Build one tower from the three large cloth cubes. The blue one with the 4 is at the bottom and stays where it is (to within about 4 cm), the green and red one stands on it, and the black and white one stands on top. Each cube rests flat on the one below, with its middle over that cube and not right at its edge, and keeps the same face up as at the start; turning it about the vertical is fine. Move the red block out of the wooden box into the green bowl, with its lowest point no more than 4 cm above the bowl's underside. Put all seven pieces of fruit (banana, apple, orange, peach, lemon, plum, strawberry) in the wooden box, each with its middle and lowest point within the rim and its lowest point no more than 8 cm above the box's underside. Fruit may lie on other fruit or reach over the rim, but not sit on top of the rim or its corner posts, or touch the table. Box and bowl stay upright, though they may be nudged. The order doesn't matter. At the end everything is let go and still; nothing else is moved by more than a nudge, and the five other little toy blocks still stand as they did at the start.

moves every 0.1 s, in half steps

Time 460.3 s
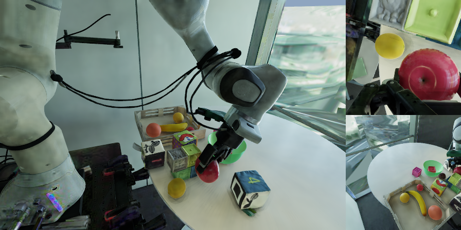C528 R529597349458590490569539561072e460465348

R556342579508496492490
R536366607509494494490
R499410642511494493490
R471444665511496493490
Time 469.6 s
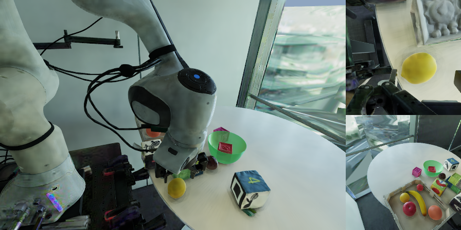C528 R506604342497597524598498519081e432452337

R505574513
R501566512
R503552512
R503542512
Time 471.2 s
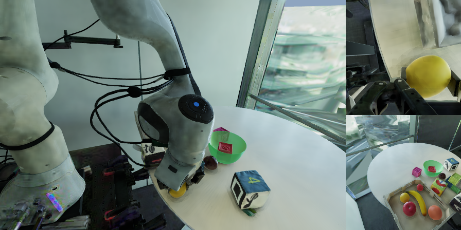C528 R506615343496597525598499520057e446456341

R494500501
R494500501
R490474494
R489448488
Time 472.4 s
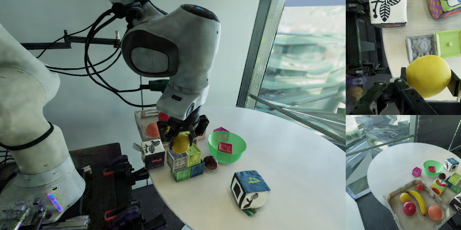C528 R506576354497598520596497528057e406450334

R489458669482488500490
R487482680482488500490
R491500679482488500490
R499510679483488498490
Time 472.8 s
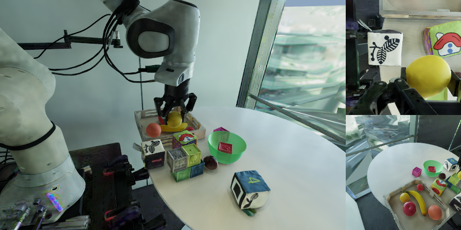C528 R501573381497599512593498536057e405450338

R509520677483490498490
R514526678485490497490
R520552664485492497490
R525576650487492499490
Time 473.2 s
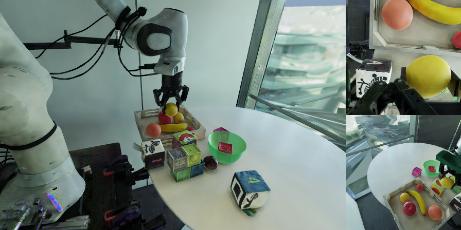C528 R499577406500600505591498542057e416450345

R530618616489494498490
R532650589490494500490
R530654559492496500490
R528644541
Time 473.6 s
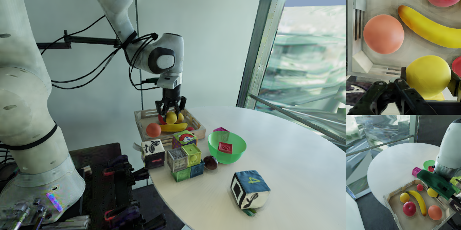C528 R500596417500600501589499546057e434454355

R527612528
R527586520
R527562508
R522548497
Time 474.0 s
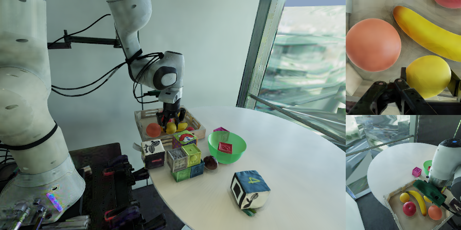C528 R500609419499600501589501546057e446459360

R522530497
R520516499
R519506502
R519502504
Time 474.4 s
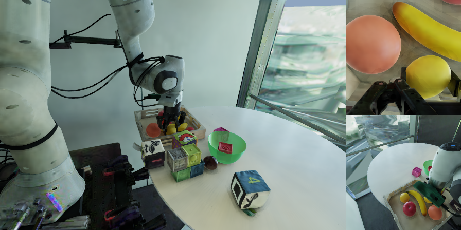C528 R500612418498600501589501546057e448461361

R519502504
R519502502
R517502502
R513504503
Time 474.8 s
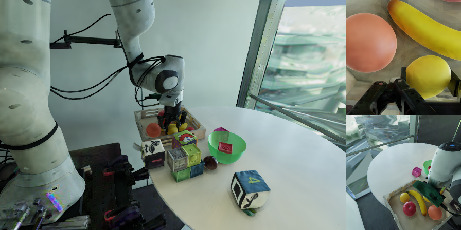C528 R502612418500600500589500546057e448461362

R507504503
R502504501
hold
hold
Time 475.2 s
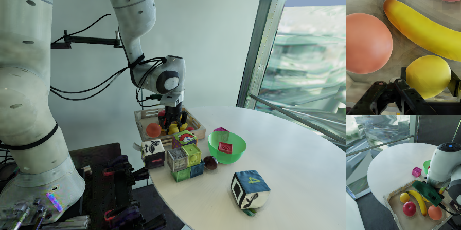C528 R503612419500600500589500545057e449461362

hold
hold
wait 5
R500498498500500500515
R500498498500500500515
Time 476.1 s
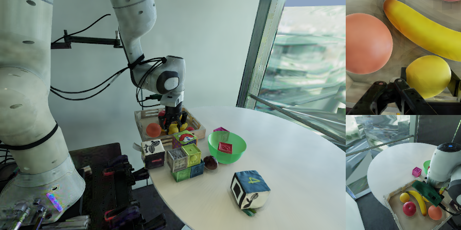C528 R503612419500600500589500545057e449461362

R500498498500500500515
R500498498500500500509
hold
hold
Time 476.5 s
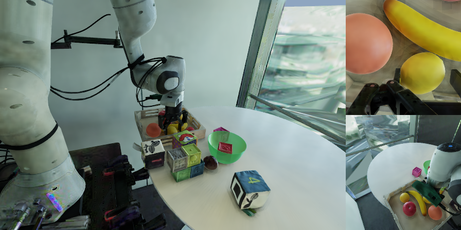C528 R503612419500600500589500545072e448461362

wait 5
R497472495
R493448489
R501404477500490500500
R505370468500482500500
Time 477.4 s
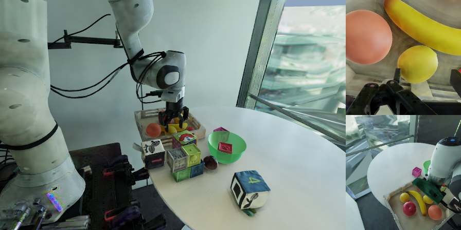C528 R504605418501600499588499547072e444459359

R521360443500456498500
R535366422497432495500
R543402403498416492505
R547434396498408492505
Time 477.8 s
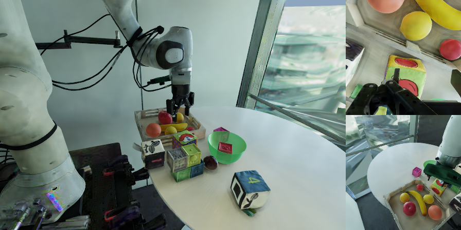C528 R512586407507600498568497573076e431452351

R546464392499406494500
R545482395501404494500
R551494395504402493500
R555502396506400490500
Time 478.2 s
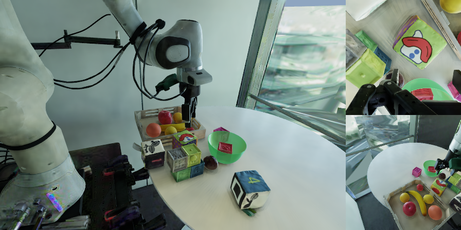C528 R519582392510600499532498595077e426451346

R561516403508404490500
R548518433508428492500
R550526441508432492500
R539526466507448494500
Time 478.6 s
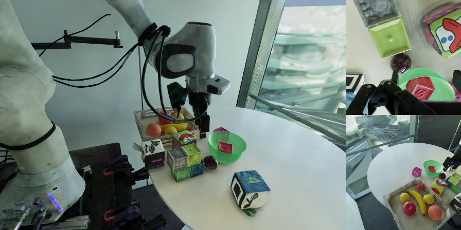C528 R527583379512599506491495599077e427451343

R552554459507442494500
R565574454508438492500
R561570461507450494500
R554570467505462495500
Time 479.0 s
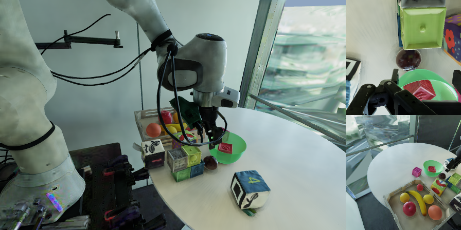C528 R532590371511599513461492592077e435452344

R544566479503470495500
R533548492503478495500
R527532500503488495500
R523518503503494495500
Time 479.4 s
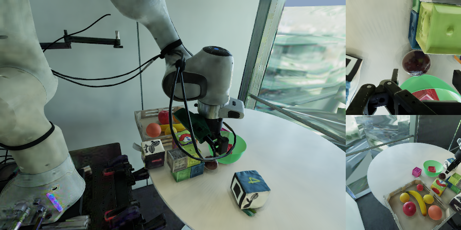C528 R534596369510598515452492587077e442455345

R522510505
R519508504
R517508504
R515510503
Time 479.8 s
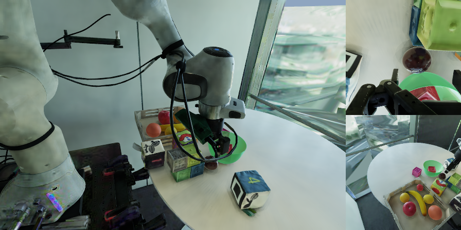C528 R535596369511598516451492587077e442455345

R511510502
R506506501
R502504500
R500500500
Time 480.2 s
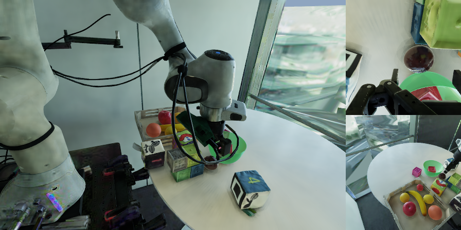C528 R537597369512598516451492587077e445456345

hold
R498496500
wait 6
R505522505496500501500
R514546509494500501500
R516572515492500502500
R517594521492500502500
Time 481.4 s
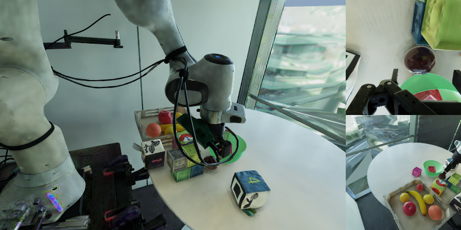C528 R537601370512598515451492587077e448457346

R517594521494502501500
R517586519
R516568515
R515554511
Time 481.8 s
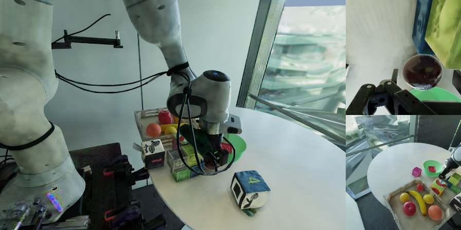C528 R538612372511598513450494586077e457463349

R509534502
R501518496
R501510494500502502460
R501506496500502500460
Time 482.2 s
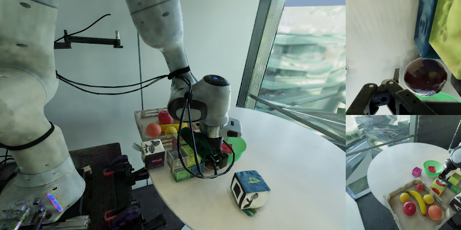C528 R539615372511599513451494587069e459464349

R500506498500502500460
R500506500500500500460
R498506500500500502460
R498506500500500502460
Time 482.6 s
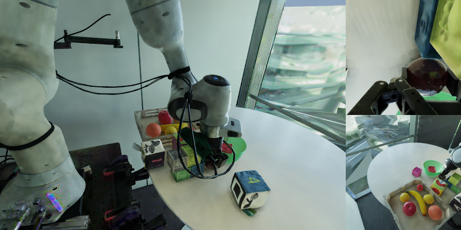C528 R539614371511599513451494587055e459464349

R498506500500500502460
R498506500
R498506500
R498506500
R498506500
R491482496
R484458492
R474412486500498502490
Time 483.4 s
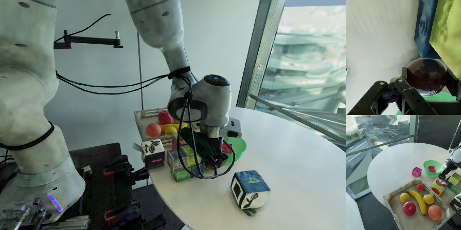C528 R539614371511599513451493587055e457463349

R468366479500494500490
R459328485498486500490
R452308495498478500490
R446330525498476500490
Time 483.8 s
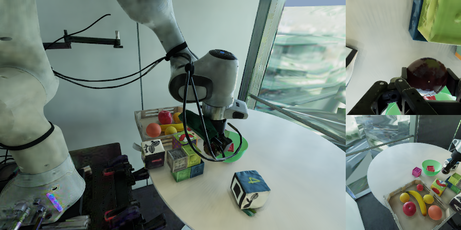C528 R537594372508598516445491583055e444456346

R446362548496474501490
R441414588496468501490
R438454622494462501490
R435482649495456503490
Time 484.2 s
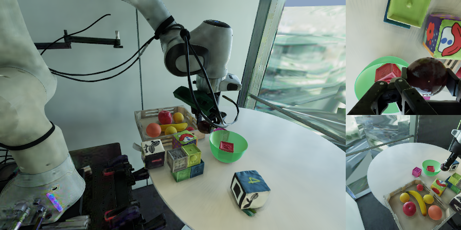C528 R530581386505598518433490574055e433452345

R436494661495452503490
R444496663495450503490
R454498659495448503490
R461500655493446504490
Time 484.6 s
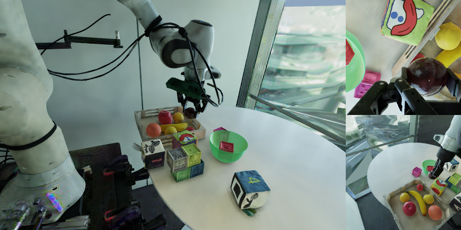C528 R519581413499598518417489555055e434453351

R465502654493446504490
R467504656493448504490
R470504657493448504490
R470506659492450502490
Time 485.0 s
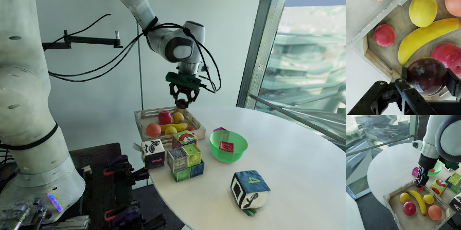C528 R511582438492598516406487532055e441457358

R470506659492452502490
R475526646492458500490
R478546631492462500490
R485584600492468500490
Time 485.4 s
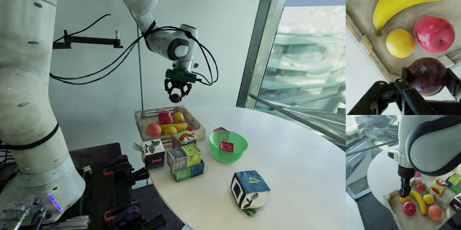C528 R504586460487598513402486512055e448464368

R490616578492472500490
R498620550493480497490
R506612535495486495490
R512584524498492492490
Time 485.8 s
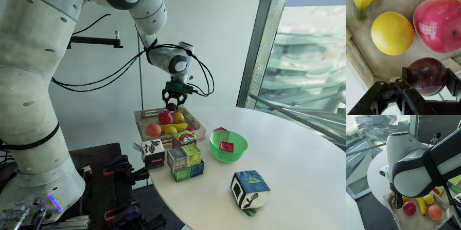C528 R500602467483598510402482503055e456473377

R514560517498494490490
R515538505498496490490
R515528492498496490490
R516514490497496488490
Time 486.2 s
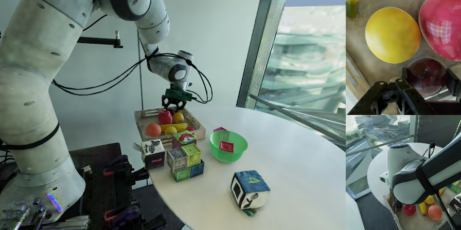C528 R500612469482598510402482503055e460479380

R517504492497496488490
R515498492497496488490
R513494493495496489490
R513494493495496489490
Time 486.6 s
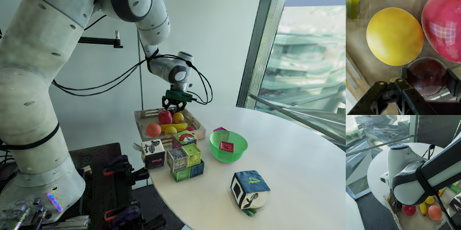C528 R500613468483598510402482502055e460479380

R513494493495496489490
R511492493496498491490
R507490494499500494490
R503490495
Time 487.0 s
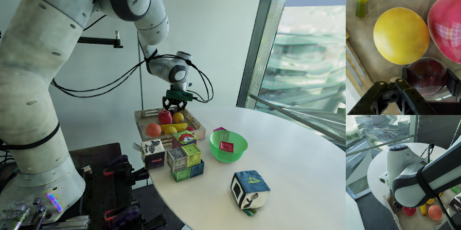C528 R501613468486599509401486500055e459479381

R501492496
R499496494
R496498493
R495500495
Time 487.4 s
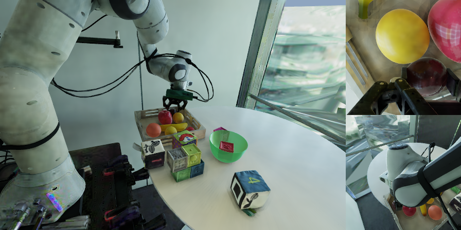C528 R502612468487599509401487501055e459478380

R497502497
hold
hold
hold
hold
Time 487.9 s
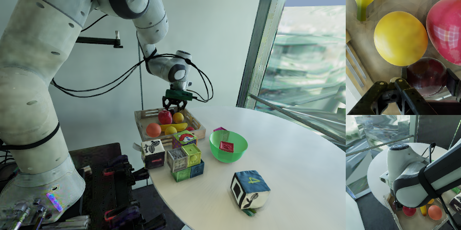C528 R502612467487599509401487501055e459478380

R500500502500500500514
R500500502500500500513
R500500502500500500513
R500500502500500500507
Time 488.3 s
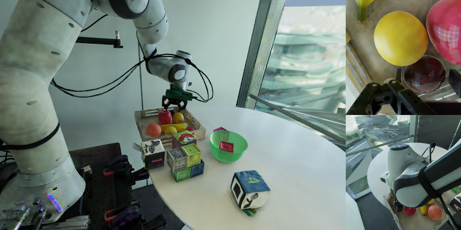C528 R502612467487599509401487501068e459478380

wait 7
R501476494
R503452485
R510416463498496500500
R515388435496494501500
